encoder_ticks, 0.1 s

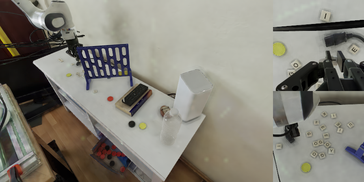R joints 51 46 -17 -111 27 153 88, 500 321 60, -1 0 -100, 95 30 -1, 17. Camera 182 -579 569, 50 51 -70, 70 -71 -3
2623,2574,1859,786,2359,3793,3044,17

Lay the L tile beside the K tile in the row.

2719,2596,1843,815,2371,3781,3216,0
